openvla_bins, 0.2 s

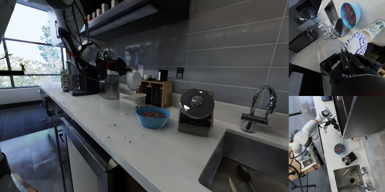R -88 -156 726, 90 34 -26, -3 65 76, 12. Camera 433, 3 -97 -23

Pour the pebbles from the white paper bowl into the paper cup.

113 127 140 124 107 148 1
